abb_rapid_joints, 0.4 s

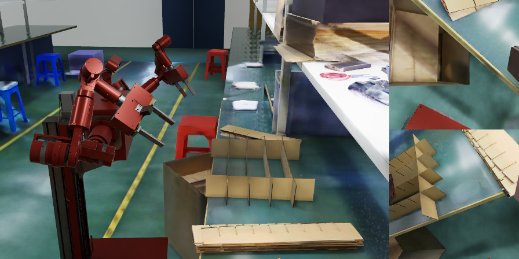R joints 74 20 7 -111 109 112 78, 316 -477 354, 79 1 -62, -33 -84 -43, 94. L joints -31 43 -32 -104 85 -120 87, 409 416 243, 56 0 -83, 48 -82 32, 94. Torso joints 530. Base. Head 0 35. Camera 375 -1729 821, 3 94 -34, 100 -3 0
T_ROB_R: MoveAbsJ [74.2,20.4,6.6,-110.6,108.7,112.1,78.4], vmax, fine, tool0;
T_ROB_R: g_MoveTo 94.0;
T_ROB_L: MoveAbsJ [-31.4,43.5,-31.8,-103.8,84.6,-119.5,87.0], vmax, fine, tool0;
T_ROB_L: g_MoveTo 94.0;
Set_torso [529.6];
Set_base [0.0,0.0,0.0];
Set_head [0.0,35.4];

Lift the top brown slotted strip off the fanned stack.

Set_base [18.9,-3.4,0.4];
